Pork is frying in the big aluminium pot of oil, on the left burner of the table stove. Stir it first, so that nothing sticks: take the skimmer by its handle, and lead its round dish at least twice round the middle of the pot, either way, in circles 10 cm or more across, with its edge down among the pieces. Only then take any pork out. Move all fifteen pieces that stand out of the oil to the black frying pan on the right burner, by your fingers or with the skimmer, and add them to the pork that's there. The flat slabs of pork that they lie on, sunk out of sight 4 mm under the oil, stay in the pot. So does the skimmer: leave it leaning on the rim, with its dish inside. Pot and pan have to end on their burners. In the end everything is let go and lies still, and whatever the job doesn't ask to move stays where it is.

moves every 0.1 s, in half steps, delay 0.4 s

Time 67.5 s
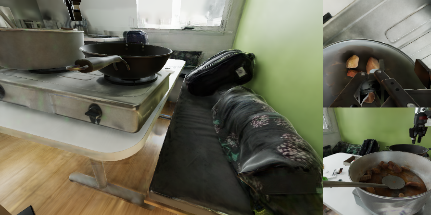C529 R424496384502600500434501575052e367393282

R419476496497480505505
R405478499497476505500
R397478501499476506500
R395486500499476506500
R393494500498476508500
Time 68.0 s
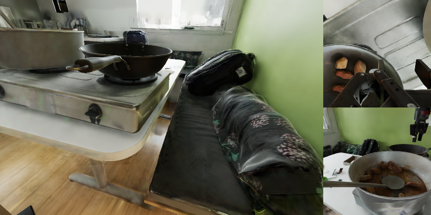C529 R413491385502600500427502568057e363392278

R393504498498476508500
R393512500498478510500
R395522500498478510505
R397528501498478510505
R402538504499478510500
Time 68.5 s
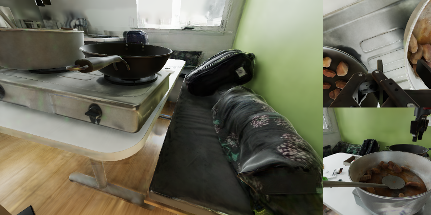C529 R397488389504600500418504558057e360392276

R403544507500478508500
R408552512502478509500
R410556512502478509500
R410560514499478510500
R410560514499478510500
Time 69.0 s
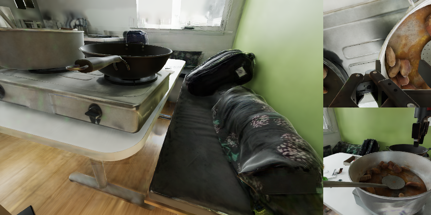C529 R380492390504600498412504547062e359392276

R412562515499478510500
R414564515499478510500
R437548511499484510500
R449552508500484508505
R459552506500486508505
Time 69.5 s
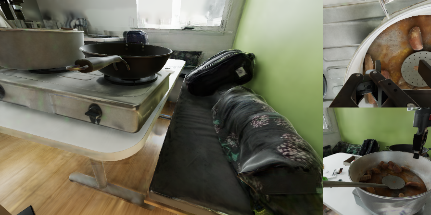C529 R366501392505600499407505535062e359392279

R464554505500484508500
R471542501500488508500
R477538500500492506500
R482534499500494506500
R484534498500494506500
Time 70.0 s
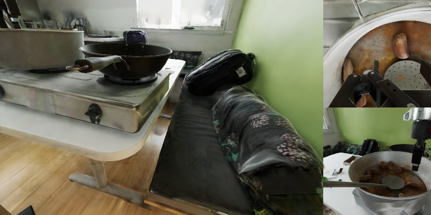C529 R357510394503600499404503527067e359393284

R486532499499494504500
R486532499499496504500
R488530499499496504500
R488530499
R490528499
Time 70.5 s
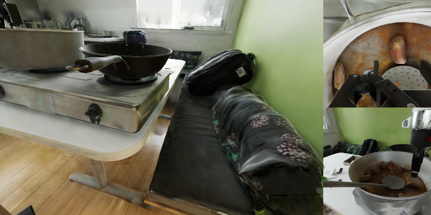C529 R356515394502600499403502526067e360393288

R490520498
R492514498
R492510498
R492508498
R492508498
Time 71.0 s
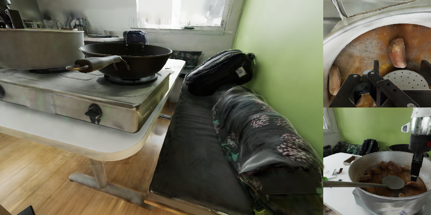C529 R355519394501600499403502525067e360394290

R494508499
R496506499
R498504500
hold
hold
hold
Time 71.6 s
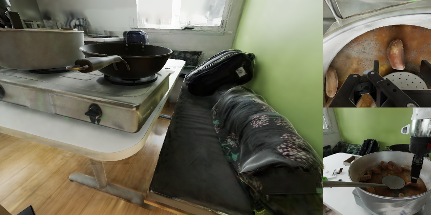C529 R354520394501600499403501524067e360394290

hold
hold
hold
hold
R498510500
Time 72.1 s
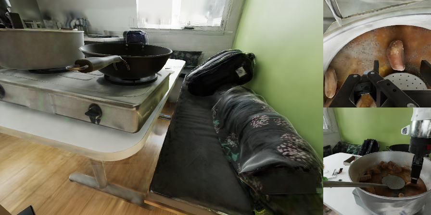C529 R354520394501600499403501524067e360394291

R498518500
R498536500
R498546500
R498540500
R500538500
R502532500
R502528500
R504526501
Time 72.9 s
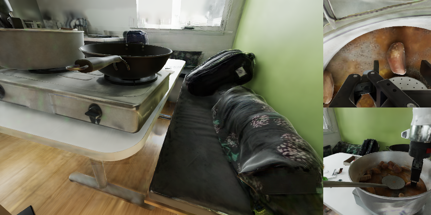C529 R354525394500600499403500524067e361394293

R504522501
R506522501
R506510501501500496460
R506498501501502496460
R506494501501502496460
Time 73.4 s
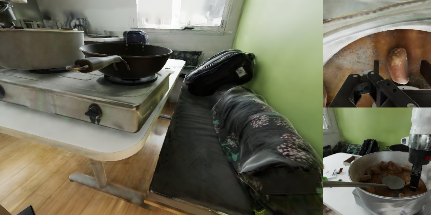C529 R353530394499600499403499523067e362395297

R506494501501502496460
R502496499501502496460
R499498498499502498466
R497500497499502498476
R499500498499502498480
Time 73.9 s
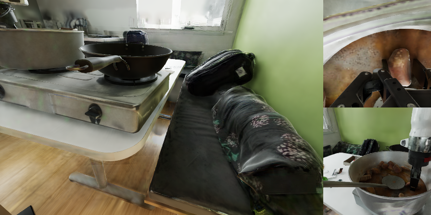C529 R354531394499600499403499523034e362396298

R499500498499500498480
R499500498499500498480
hold
hold
hold
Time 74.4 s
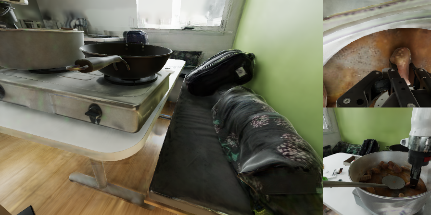C529 R354531394500600499403500523020e362396298

hold
hold
R510454511
R517410523
R539372533500498500490
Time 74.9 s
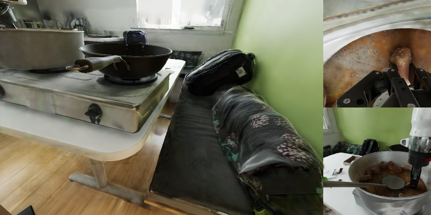C529 R353531394501600499403501523020e362395297

R559350537502494500490
R576364527503490503490
R584386519503488505490
R586410511500488508490
R585424507500486508490
R582430508500486508490
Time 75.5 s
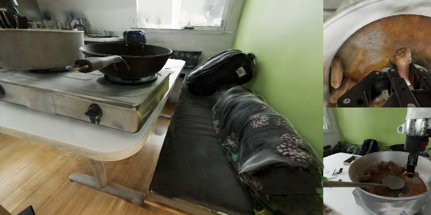C529 R361513399504600499403504523020e362394292

R582430510500486508490
R578432511502486509490
R577436513502486509490
R553450511502488509490
R555458512502488509490
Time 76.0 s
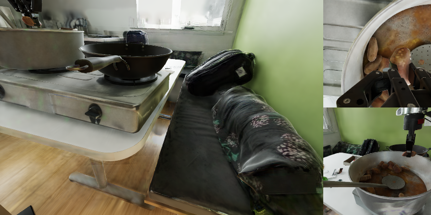C529 R381498400504600498401504517020e363393287

R560464515502488509490
R572470518502488509490
R583476521502488509490
R587488524502486509490
R588498528500486508490
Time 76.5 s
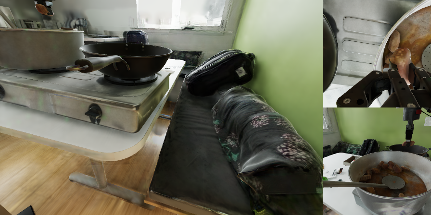C529 R394491401504600498401504512020e365393288

R585508530500486508490
R585516532500486506490
R584524534500486506490
R584528534503486505490
R586532534503486505490
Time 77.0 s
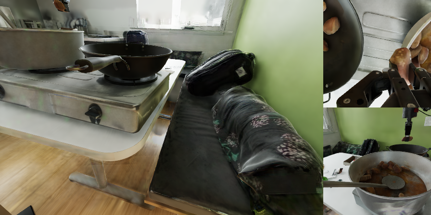C529 R410489402503600498400503507020e368394291

R588534537505486505490
R591536539505486503490
R590536543507486504490
R590538543508486502490
R592538546508486502490
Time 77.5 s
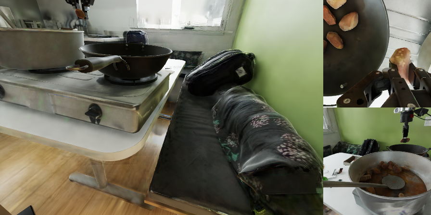C529 R425495403502600496400502502020e375397299

R592538544508486502490
R592538544508486502490
R592538544508486502490
R592540544508488502490
R590546545508488502490
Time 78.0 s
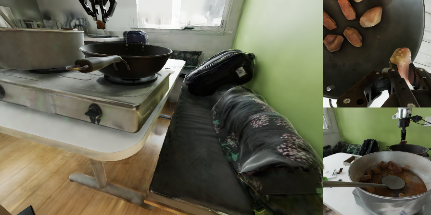C529 R441502406502600496400501496020e382402307

R586554544508486502490
R576564542510486502490
R568572542510486502490
R552576538510488502490
R539570535510490502490
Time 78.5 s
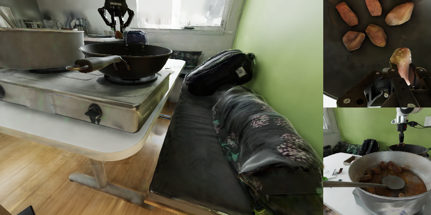C529 R456511408502600495400501490020e390408315

R529560532510490502490
R521536530510492502490
R515526529510494502490
R512522526510496501490
R510522525510496501490
